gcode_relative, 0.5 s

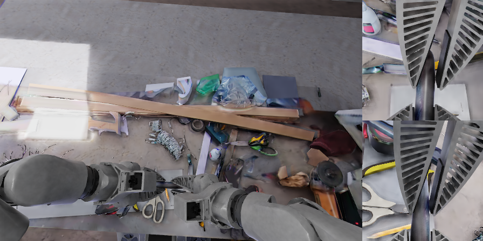R 447 -57 150, 19 50 -84, 98 1 22, 20. L 452 -11 147, 0 -50 -86, -100 -1 1, 17. Camera 436 -53 706, 38 -4 -92, -1 -100 4

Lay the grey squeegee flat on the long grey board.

T1 G91 G1 X1.4 Y-0.9 Z0.3 A0.0 B-0.1 C0.4 S40.4
T2 G91 G1 X0.0 Y0.0 Z0.0 A0.0 B0.0 C0.0 S0.0
